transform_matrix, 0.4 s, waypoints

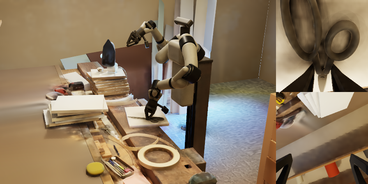R 278 -246 509, 78 2 -62, 28 88 38, 89. L 249 57 93, 22 -14 -97, 55 84 0, 25. Camera 905 1704 913, -32 -88 -34, -94 34 0
right matrix: -0.557 0.277 0.783 0.278 0.467 0.884 0.020 -0.246 -0.687 0.377 -0.622 0.509; gripper: 0.089
left matrix: -0.807 0.550 0.217 0.249 0.531 0.835 -0.142 0.057 -0.259 0.001 -0.966 0.093; gripper: 0.025

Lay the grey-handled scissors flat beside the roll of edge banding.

left matrix: -0.804 0.554 0.215 0.248 0.534 0.832 -0.148 0.066 -0.261 -0.004 -0.965 0.121; gripper: 0.000
